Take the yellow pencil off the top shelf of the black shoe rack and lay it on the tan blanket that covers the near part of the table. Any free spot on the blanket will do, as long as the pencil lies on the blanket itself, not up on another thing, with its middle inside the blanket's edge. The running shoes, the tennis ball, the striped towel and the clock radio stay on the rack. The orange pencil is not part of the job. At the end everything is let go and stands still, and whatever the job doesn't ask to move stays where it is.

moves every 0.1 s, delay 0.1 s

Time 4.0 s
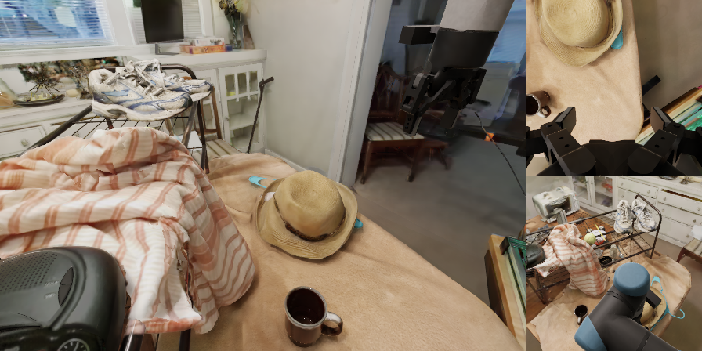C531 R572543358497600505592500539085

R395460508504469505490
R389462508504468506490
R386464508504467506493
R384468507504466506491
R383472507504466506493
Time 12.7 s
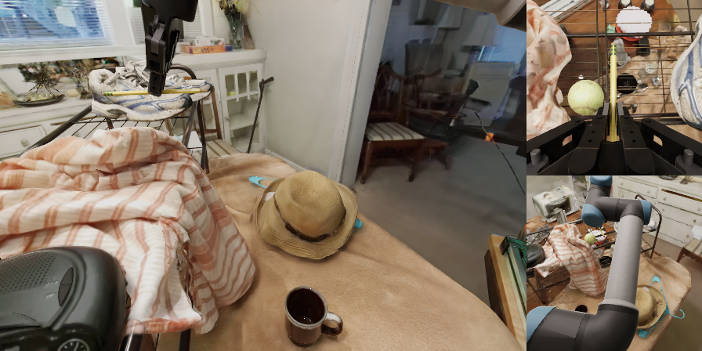C531 R454523361463593498488497599007

R583494474
R597498470
R605503468
R609511467499500500493
R610518466
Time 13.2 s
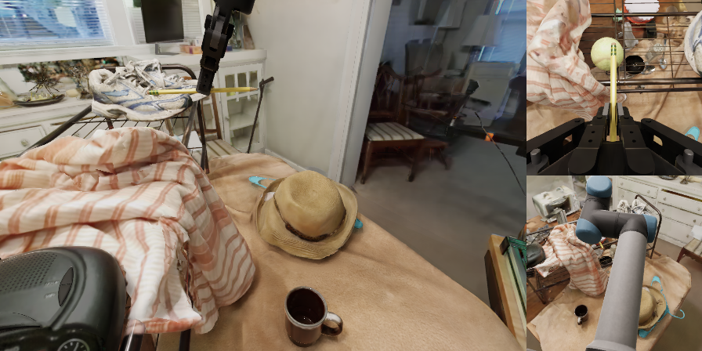C531 R479522353463593498488497599007

R608528466
R606536467
R602548468
R598556470499500500493
R591567472
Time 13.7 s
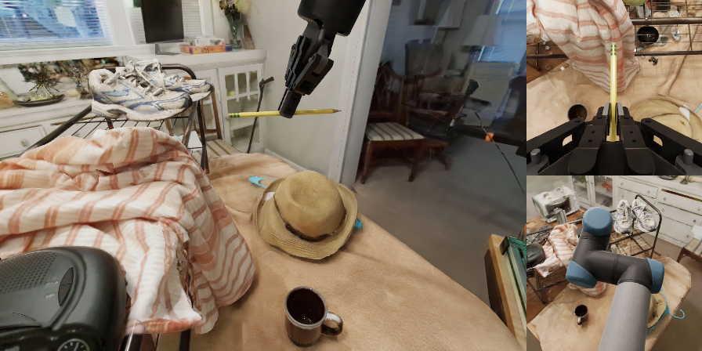C531 R511530344463593498488498599007

R586576473
R577585476
R571591477
R562597480499500500493
R556602482
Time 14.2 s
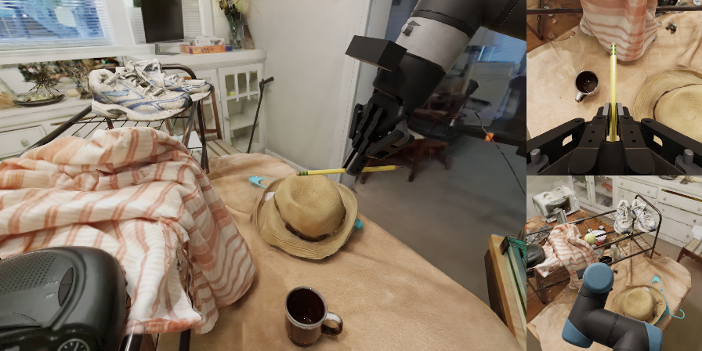C531 R536553336463593497488498599007

R548606484
R543609486
R537611488
R532612489
R526607491
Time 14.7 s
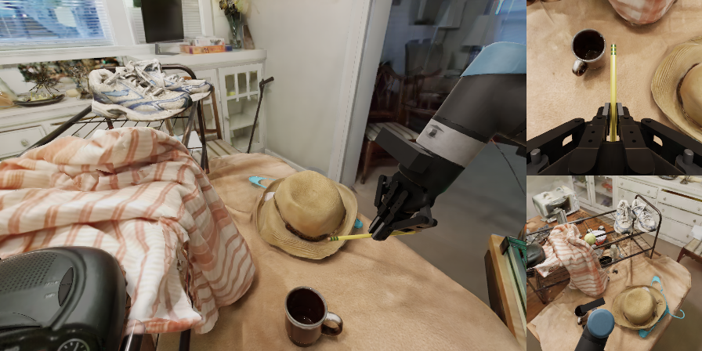C531 R550584332463593497488499599007

R521602493
R515587494
R510574495
R507558496
R504546497
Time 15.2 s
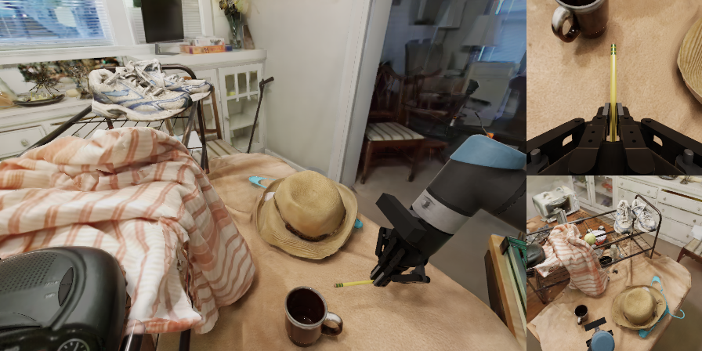C531 R555613331462593497488499599007

R503534498
R502527499
R501519499
R501514499
R501510499
